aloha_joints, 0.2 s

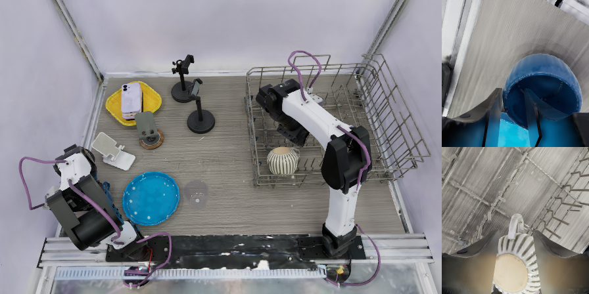R joints 28 113 101 -88 37 80, 324 -216 141, 15 -59 -80, -77 -57 28, 42. L joints 35 81 47 -61 -25 -80, 130 443 50, -32 28 -91, 89 43 -17, 27. Camera -173 32 968, 50 1 -87, -1 -100 -1
[0.612, 1.421, 0.821, -1.070, -0.428, -1.399, 0.31, 0.482, 1.976, 1.755, -1.534, 0.642, 1.396, 0.49]

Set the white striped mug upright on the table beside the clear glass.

[0.606, 1.408, 0.827, -1.108, -0.434, -1.409, 0.32, 0.479, 1.972, 1.735, -1.510, 0.637, 1.400, 0.48]
